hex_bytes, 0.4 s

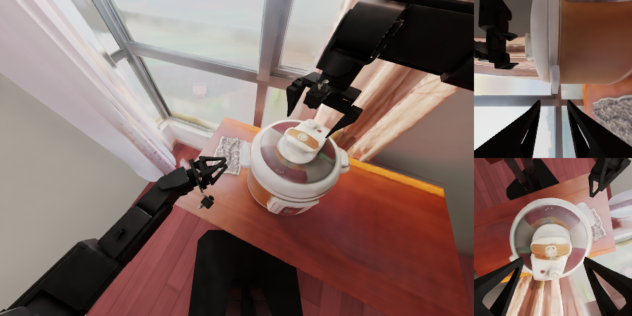R 166 271 254, -18 97 -19, -74 0 67, 99. L -53 420 223, 89 0 45, 0 100 0, 42. Base. Camera 624, -2 86 50, 100 2 0

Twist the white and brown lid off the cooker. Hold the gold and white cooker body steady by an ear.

80080080080080080002F80080080080080080093C88377C82B
